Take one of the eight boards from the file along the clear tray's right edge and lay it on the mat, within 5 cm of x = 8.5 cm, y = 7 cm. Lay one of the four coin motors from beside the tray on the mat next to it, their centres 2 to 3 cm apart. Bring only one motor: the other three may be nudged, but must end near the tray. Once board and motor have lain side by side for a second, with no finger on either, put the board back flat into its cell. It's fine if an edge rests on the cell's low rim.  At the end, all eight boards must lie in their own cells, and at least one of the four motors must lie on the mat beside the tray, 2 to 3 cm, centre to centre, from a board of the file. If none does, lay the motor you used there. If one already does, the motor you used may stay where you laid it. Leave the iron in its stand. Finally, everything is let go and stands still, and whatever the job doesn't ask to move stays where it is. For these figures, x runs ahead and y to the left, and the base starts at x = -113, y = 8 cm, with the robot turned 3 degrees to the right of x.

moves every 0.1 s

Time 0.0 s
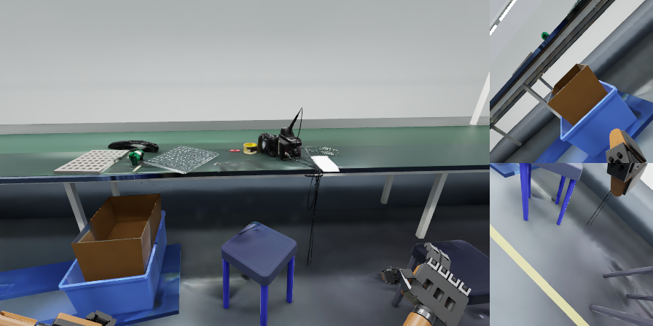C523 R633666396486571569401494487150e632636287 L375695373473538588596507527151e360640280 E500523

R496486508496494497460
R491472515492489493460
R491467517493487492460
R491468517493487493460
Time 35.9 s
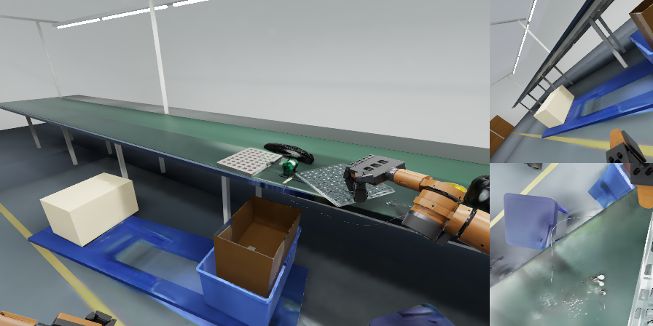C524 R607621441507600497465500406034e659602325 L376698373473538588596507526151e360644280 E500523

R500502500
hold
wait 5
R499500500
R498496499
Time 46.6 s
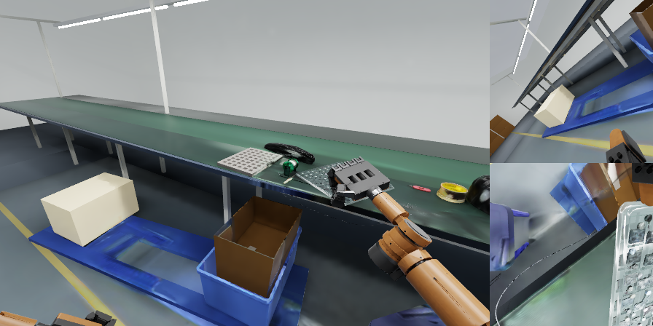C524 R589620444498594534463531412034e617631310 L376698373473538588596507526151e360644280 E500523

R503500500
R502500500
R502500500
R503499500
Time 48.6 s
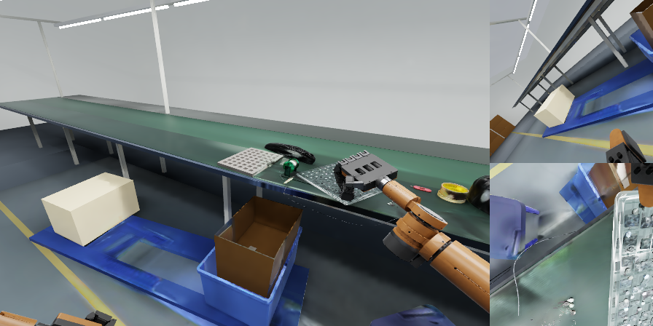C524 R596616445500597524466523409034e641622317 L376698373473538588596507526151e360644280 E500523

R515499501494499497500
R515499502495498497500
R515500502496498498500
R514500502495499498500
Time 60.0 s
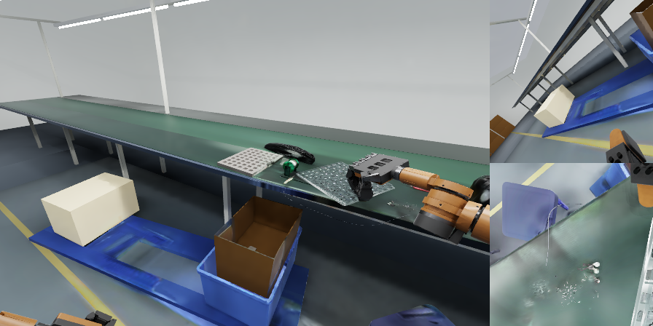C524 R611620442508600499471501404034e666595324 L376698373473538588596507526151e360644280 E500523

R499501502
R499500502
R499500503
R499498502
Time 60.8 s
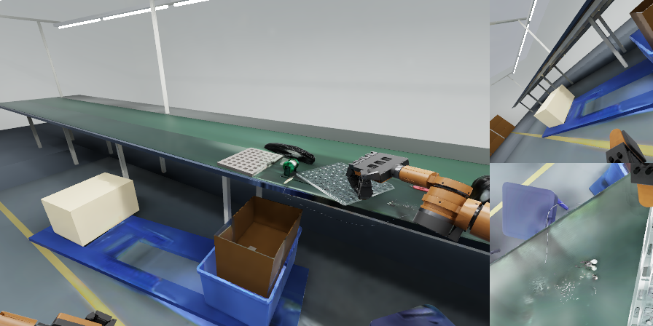C524 R611619443508600499471501404034e665594325 L376698373473538588596507526151e360644280 E500523

R502500500e498504500
R503499500
R501499499
R503500499
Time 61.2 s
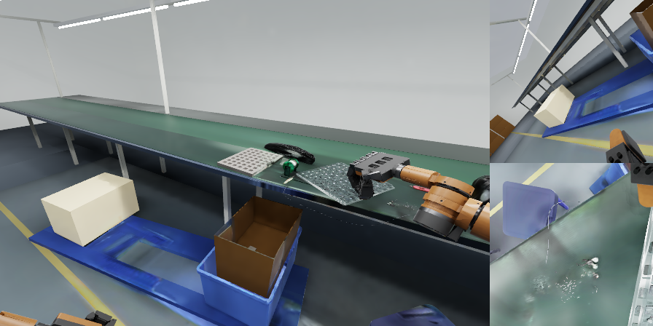C524 R612619443508600499471501404034e665595325 L376698373473538588596507526151e360644280 E500523

R503500500
R502500500
R502500500
R502500500
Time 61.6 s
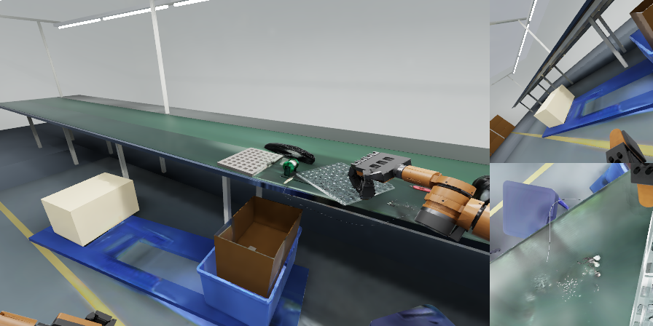C524 R613619443508600499471501404034e666595324 L376698373473538588596507526151e360644280 E500523

R503500500
R502501500
hold
hold
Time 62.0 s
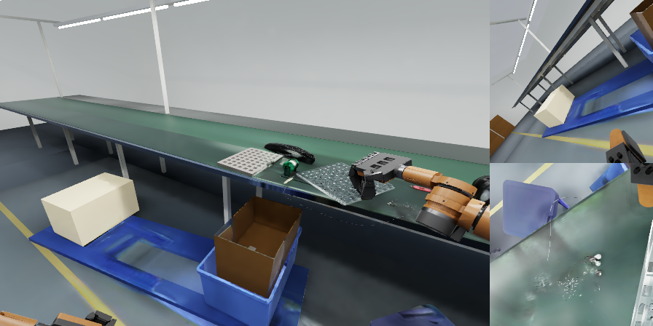C524 R614619443508600499471501404034e666595324 L376698373473538588596507526151e360644280 E500523

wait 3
R500501501
R500502501
R499502501
R499502501
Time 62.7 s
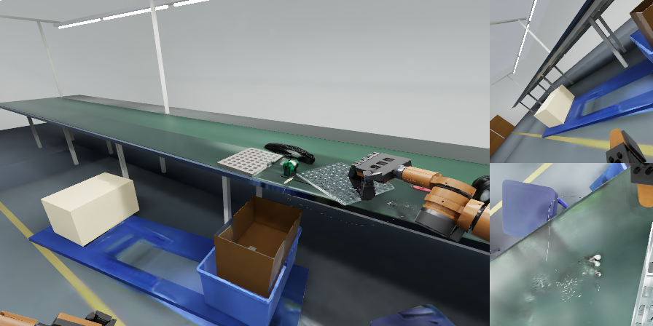C524 R614620443508600499471501404034e666595324 L376698373473538588596507526151e360644280 E500523

R500502500
R500503500
R500503500
hold
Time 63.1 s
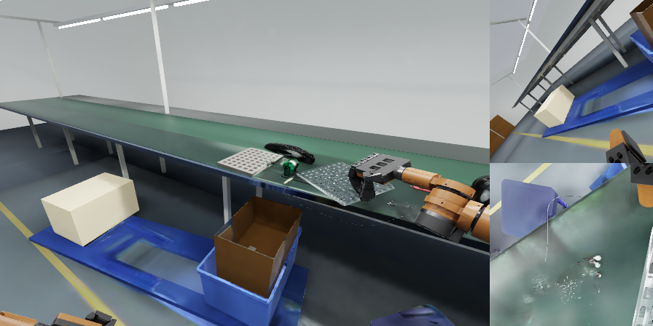C524 R614621443508600499471501404034e666596324 L376698373473538588596507526151e360644280 E500523

R499501500
R498501500
R499501499
R499501499
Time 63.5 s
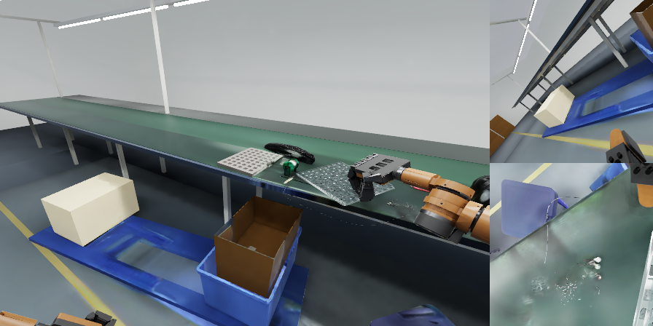C524 R613621443508600499471501404034e665596324 L376698373473538588596507526151e360644280 E500523

hold
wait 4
R499500500
R498497499501500496500
R497495498503500493500
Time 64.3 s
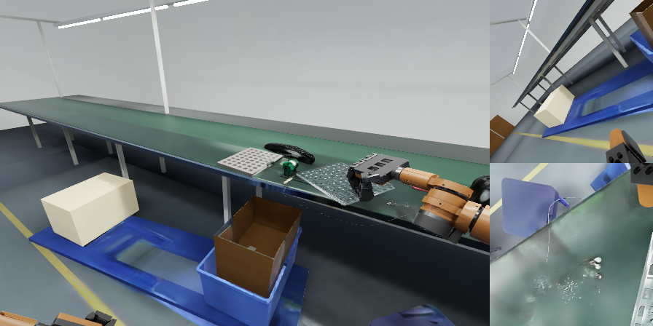C524 R613620443512599500471503404034e665596324 L376698373473538588596507526151e360644280 E500523

R496495498505499492500
R496496498505499491500
R496496498504500491500
R496496498504500492500
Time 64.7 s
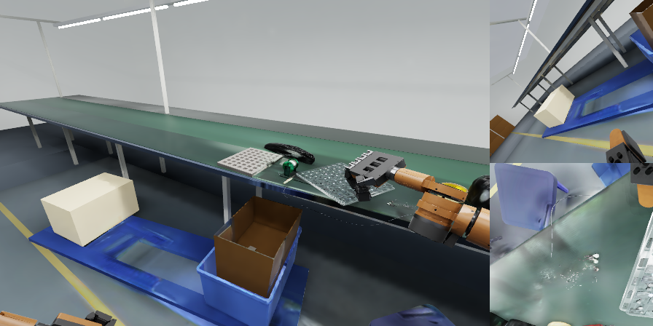C524 R611618442525597507473514405034e664598325 L376698373473538588596507526151e360644280 E500523

R497498499502500496500
R498500500
hold
hold
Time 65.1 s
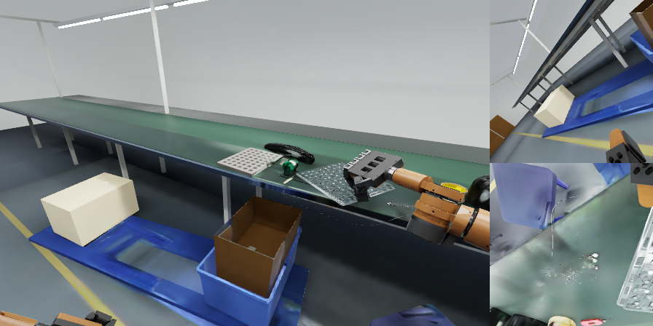C524 R611618442527596508473515405034e663598325 L376698373473538588596507526151e360644280 E500523

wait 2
R500500500499500502500
R500500500497500506500
R501500500496500508500
R502499501496500508500
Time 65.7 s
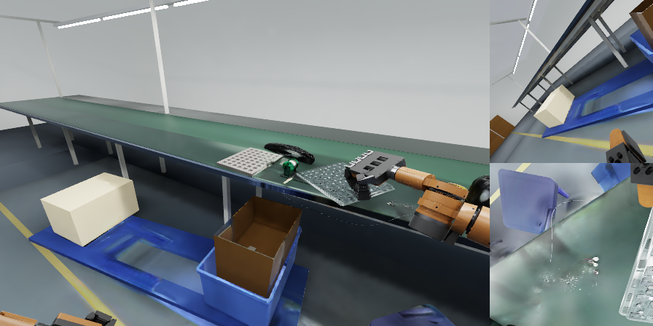C524 R611618442518598503472508404034e664597325 L376698373473538588596507526151e360644280 E500523

R502499501496500507500
R501500501496500507500
R501500501497500508500
R502500500497500507500
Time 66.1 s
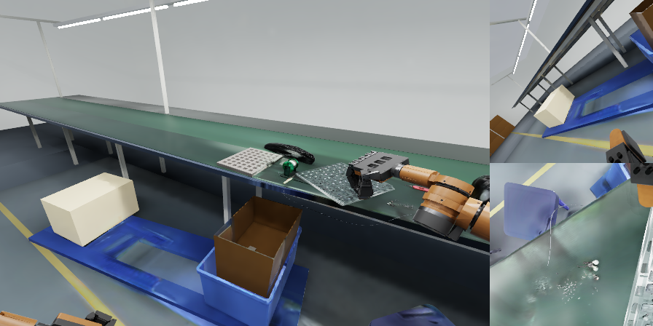C524 R611618442507600498472500404034e665595325 L376698373473538588596507526151e360644280 E500523

R502500500498500503500
hold
hold
hold
R497502501500502499500
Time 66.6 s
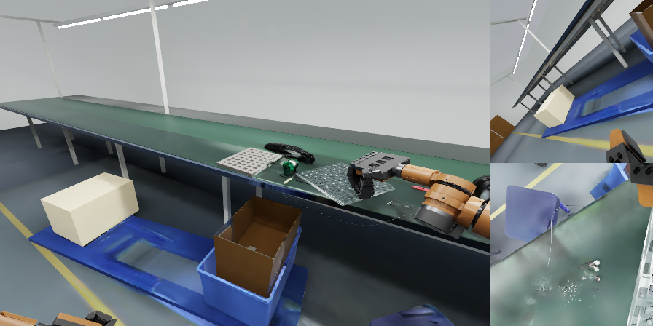C524 R611618442505600497471498404034e666594325 L376698373473538588596507526151e360644280 E500523

R495503502501503498500
R495502501
R498504499
R499505499
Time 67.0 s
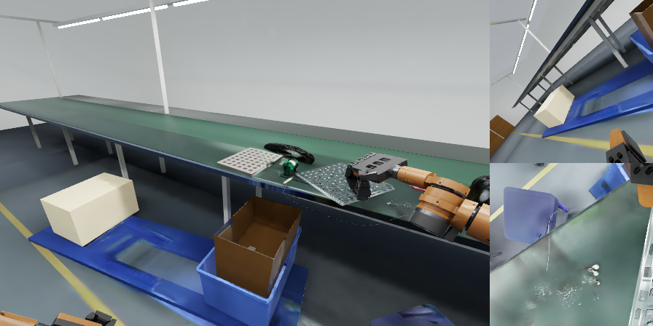C524 R610620443507600497469500405034e664596325 L376698373473538588596507526151e360644280 E500523

R499503500
R499501500
R500500499
R501500498
